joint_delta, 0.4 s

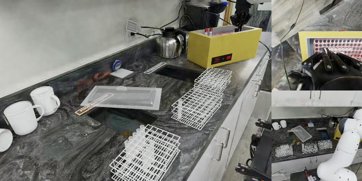R joints -21 31 -27 -88 16 116 -30, 512 -462 156, -1 0 -100, 37 93 0, 12. Camera 105 671 414, 66 -57 -49, -68 -73 -7

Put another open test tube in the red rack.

R498499503499500500500491
